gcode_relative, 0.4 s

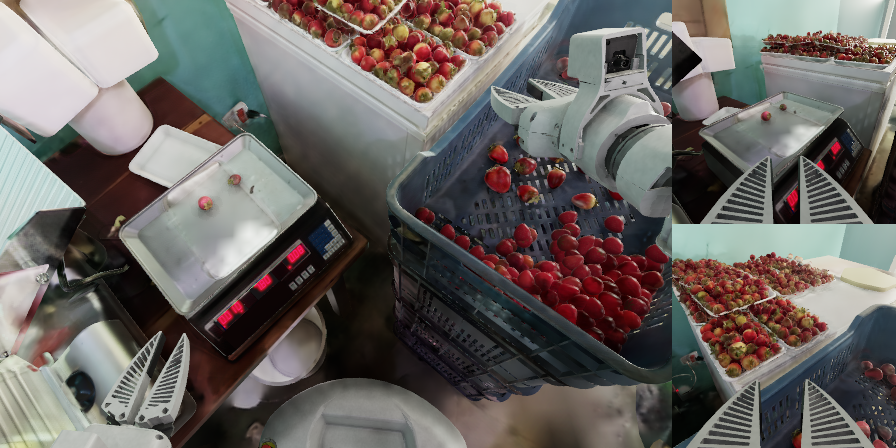R 702 -205 324, 81 18 -56, 23 -97 2, 44. L 331 265 224, 91 1 -41, 0 -100 -3, 27. Camera 286 -23 767, 40 11 -91, 8 -99 -9

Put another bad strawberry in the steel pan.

T1 G91 G1 X22.0 Y-89.7 Z-56.7 A-2.8 B9.3 C-6.5 S45.1
T2 G91 G1 X0.0 Y0.0 Z0.0 A0.0 B0.0 C0.0 S28.0
